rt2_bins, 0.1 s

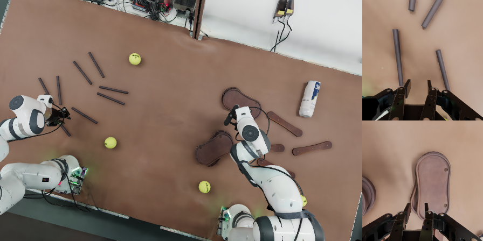R 556 -374 117, 30 -7 -95, 93 -22 31, 30. L 263 585 87, -12 -18 -98, 84 -55 0, 36. Camera 367 -64 1436, 6 1 -100, 28 -96 1

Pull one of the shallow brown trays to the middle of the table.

0 130 129 123 128 128 128 166 126 135 128 129 128 128 148
